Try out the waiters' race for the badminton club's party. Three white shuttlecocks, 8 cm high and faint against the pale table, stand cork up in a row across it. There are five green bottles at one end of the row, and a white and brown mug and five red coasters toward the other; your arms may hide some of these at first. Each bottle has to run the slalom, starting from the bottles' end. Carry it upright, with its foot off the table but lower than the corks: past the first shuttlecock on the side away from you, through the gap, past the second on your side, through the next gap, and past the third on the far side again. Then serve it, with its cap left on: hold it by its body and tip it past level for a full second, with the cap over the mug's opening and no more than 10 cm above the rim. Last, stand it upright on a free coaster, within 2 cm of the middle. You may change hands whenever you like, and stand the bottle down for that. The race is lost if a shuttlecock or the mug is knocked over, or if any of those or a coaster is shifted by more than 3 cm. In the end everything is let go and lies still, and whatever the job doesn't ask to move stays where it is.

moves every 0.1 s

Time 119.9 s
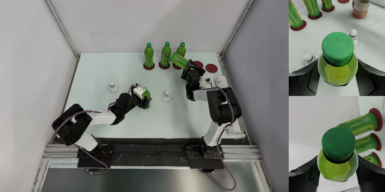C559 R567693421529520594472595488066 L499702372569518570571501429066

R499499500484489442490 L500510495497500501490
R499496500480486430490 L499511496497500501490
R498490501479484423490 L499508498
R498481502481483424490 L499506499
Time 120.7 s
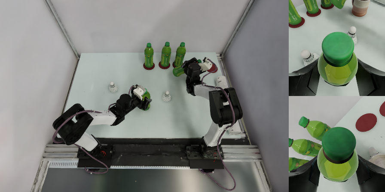C559 R569692424531520593572559463066 L499704371569520570571500430066

R515459529494494476490
R518465529493495479490
R522477529490495478490
R522488527487494477490
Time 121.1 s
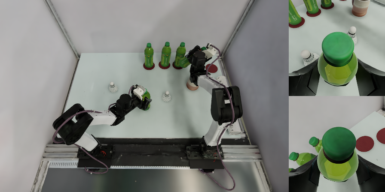C559 R577679433533515593581546463066 L499704371569520570571500430066

R521492526486493478490
R525495524487492478490
R528495522488492477490
R531499519489491477490
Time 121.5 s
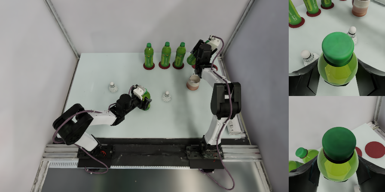C559 R588677440535518592588528462066 L499704371569520570571500430066

R533501518489491476490
R534504517490490479490
R534504517492490481490
R532503516493490484490
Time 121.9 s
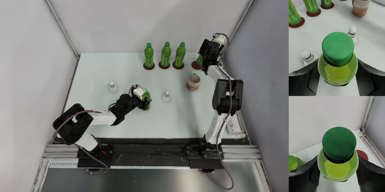C559 R601681444535520592592510463066 L499704371569520570571500430066

R532503516495491488490
R531502516497491491490
R529501516499491494490
R529504516500492495490
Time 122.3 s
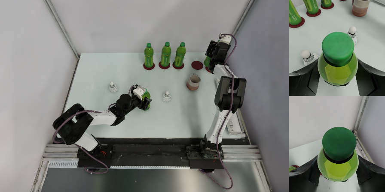C559 R614687446534523591593504465066 L499704371569520570571500430066

R529506517501492495490
R526504518502492495490
R516506516503492496490
R506504514504492496490
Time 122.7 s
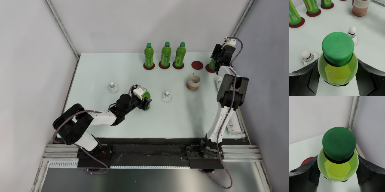C559 R625696448533525591594503465066 L499704371569520570571500430066

R498501512505493496490
R494499512505493495490
R494497509504494496490
R494499507503494496490
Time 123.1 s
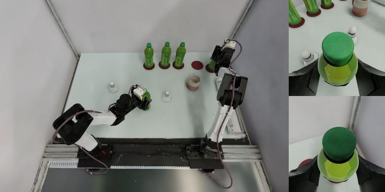C559 R626699450532522592594503467066 L499704371569520570571500430066

R494502505502495496490
R495503504501495496490
R495504503500495497490
R495506502499495497490
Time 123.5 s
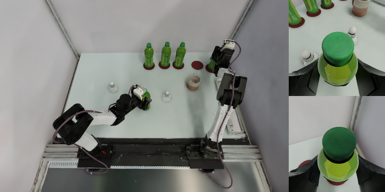C559 R626700451531521593595503468066 L499704371569520570571500430066

R495507502499496497490
R495508502500496497490
R495507502500496497490
R495505502499496497490
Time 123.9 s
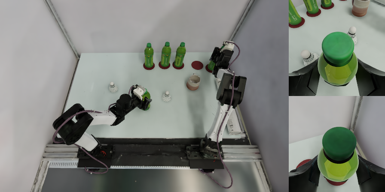C559 R626702451531520593595503468066 L499704371569520570571500430066

R495501502499496497490
R495500502499496497490
R495500502499496497490
R495501502499496497490
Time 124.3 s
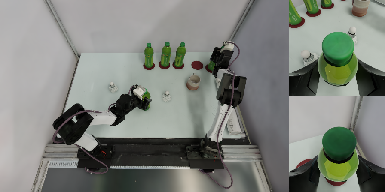C559 R625702451530520593595503468066 L499704371569520570571500430066

R495500502499496497490
R496500501499497498490
R497500501
hold
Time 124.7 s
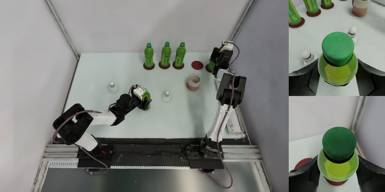C559 R625703451528520594596500471066 L499704371569520570571500430066

hold
hold
hold
R500500500500500501521 L500501500500500500521
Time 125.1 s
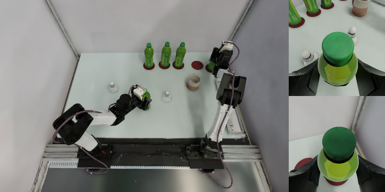C559 R625703451528520594596500471066 L499704371569520570571500430066

R500500500500500500521 L500501500500500500521
R500500500500500500521 L500501500500500500520
R499503499
R499506499 L500496501
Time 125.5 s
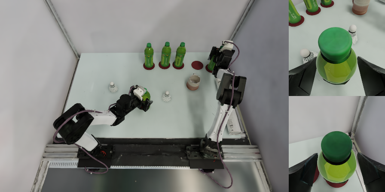C559 R625701452528518594596500472086 L499705371569521569571500430085

R499506498 L500496501
R499506498 L501496500
R498501492 L495493495
R496496485 L490490489
R493488474 L481485479
R490478464 L475479473
R487467459500499501500 L469478473500499499500
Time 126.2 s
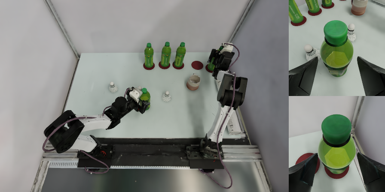C559 R623701446528522594596500472086 L493700366569518570571500430085

R485460459502498500500 L464484475499497501500
R478469460501494500500 L459493482497494503500
R472483460499490500500 L454501488495492504500
R466496462498486500500 L450506500494488505500
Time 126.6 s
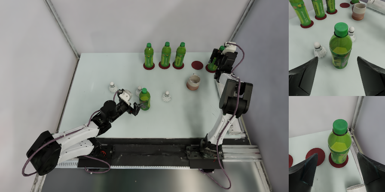C559 R617691435524519595597500476086 L482691360567513573574500433085

R462502463498483500500 L449508506493486505500
R459501465499481500500 L452509512493485505500
R458498467501480499500 L454508516493485504500
R456494468502479499500 L457505520494484503500
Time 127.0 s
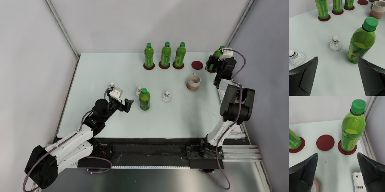C559 R609693426510523597599502489086 L470691364555517582583500444085

R455493469503478498500 L459499523496484502500
R452495469503477498500 L467492521498487501500
R452497469502477498500 L472487521500488500500
R452499468502477499500 L483487514500492500500
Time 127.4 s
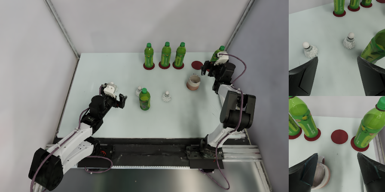C559 R595692417490522597599501510086 L458693371541521589591499458085

R452500467502477499500 L491490509500496500500
R452502466501477499500 L495491505
R452502466501477499500 L496491505
R452502466501477499500 L496491505
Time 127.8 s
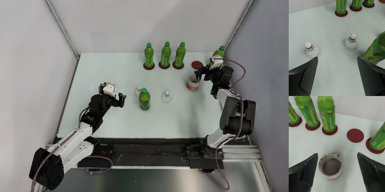C559 R584691410473521594596501528086 L458693371540522589591499459085

R453505464500477499500 L496491505
R453508463499477499500 L497492504
R454510462498477499500 L498496502
R454512461497477500500
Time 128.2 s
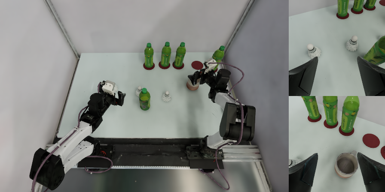C559 R570689402453518586587498549086 L457690373539521590592499460085

R454514460496477500500
R454515459496478500500
R454516458496478500500
R455516458495478500500
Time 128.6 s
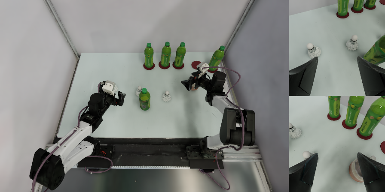C559 R557690394436518575576497565086 L457691373539521590592499460085

R457515458495478500500
R458515459495478499500
R458516457495478499500
R458517457495478499500
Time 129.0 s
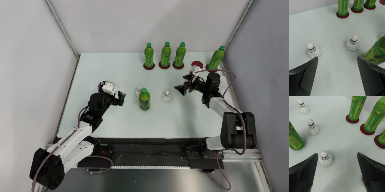C559 R546690387424518563563496577086 L457691373539521590592499460085

R459518456494478499500
R460518457494479499500
R460517457494479499500
R460517458494480499500
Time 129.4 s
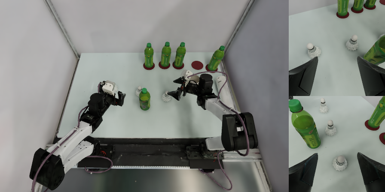C559 R531691377412518544544495590086 L457691373539521590592499460085

R463517460494481499500
R474517468494486499500
R478518474494489499500
R482519478493491499500
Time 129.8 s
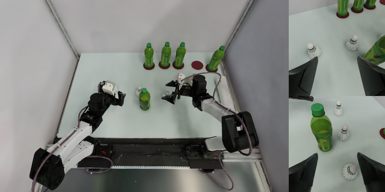C559 R523691371407518533532494595086 L457691373539522590592499460085

R481519479493491499500
R483519481494492499500
R487516485495494499500
R490513488496495499500
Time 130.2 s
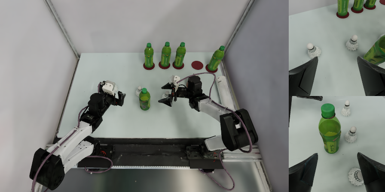C559 R517693367405519525525496597086 L457691373539522590592499460085

R491513489496496499500
R491513490496496499500
R490512491496496499500
R490512492496496499500
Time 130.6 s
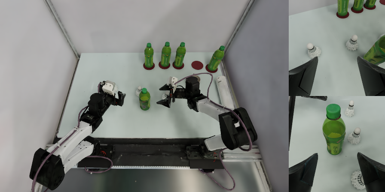C559 R514694366404520521521497598086 L457691373539522590592499460085

R492510494496497499500
R495508495497498500500
R497505497
R498504498
